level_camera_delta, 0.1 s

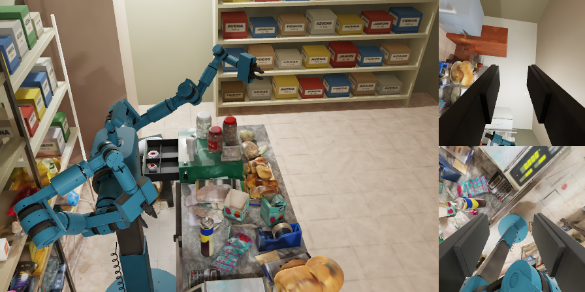R -255 1071 1039, 28 96 3, -60 20 -78, 42. L 213 915 1913, 61 -1 -79, 9 -99 7, 28. Camera 1530, 0 58 81, 100 0 0

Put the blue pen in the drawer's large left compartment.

R500500500500500500499 L540575452514499519498
